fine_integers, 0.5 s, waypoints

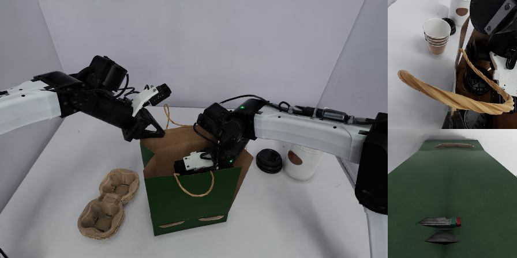R 252 -33 128, -8 32 -94, -97 -25 0, 76. L 309 95 261, 19 -74 -64, -91 -38 16, 2. Camera -149 14 676, 75 -1 -66, 2 -100 3
25151,-3254,12840,-22945,17832,3868,7646,30850,9519,26125,20519,-12671,8181,239

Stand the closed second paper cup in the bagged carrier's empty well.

25019,-3454,14255,-22763,17601,3696,7478,30849,9519,26124,20518,-12671,8181,92
